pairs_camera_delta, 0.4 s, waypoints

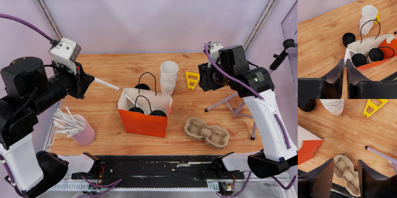R 227 -68 744, -25 -21 95, 93 -33 18, 37. L -178 -67 563, 44 -55 71, 89 39 -25, 4. Camera 945, -2 -52 -85

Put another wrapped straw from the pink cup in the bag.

R: rotation rx=-0.1 ry=+0.0 rz=+0.0 grip=-1 | L: position x=+43 y=-5 z=-37 rotation rx=+6.6 ry=+10.6 rz=+7.4 grip=-3
